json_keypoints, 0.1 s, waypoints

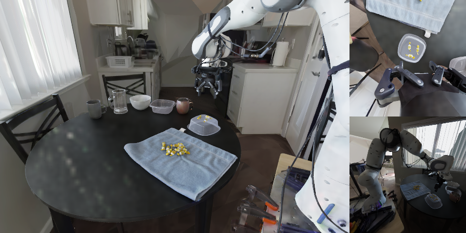R 550 -343 190, -1 1 -100, 100 9 -1, 88. Camera 150 561 496, 52 -76 -40, -82 -57 1
{"arm": {"points": [551.4, -343.6, 309.7, 496.2, -347.8, 190.3, 603.9, -338.2, 189.1]}}

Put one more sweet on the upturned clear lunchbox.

{"done": true}
